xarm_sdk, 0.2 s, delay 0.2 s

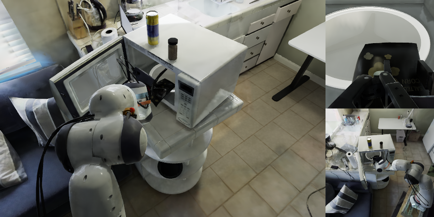R 774 -160 92, 62 -69 -39, -74 -67 0, 40. Camera -57 -133 864, 66 -2 -75, -3 -100 -1
arm.set_servo_cartesian([773.8, -160.3, 91.6, 179.9, -67.1, -47.9])
arm.set_gripper_position(387)

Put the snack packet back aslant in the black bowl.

arm.set_servo_cartesian([735.9, -112.3, 130.0, 232.9, -55.5, -104.1])
arm.set_gripper_position(383)
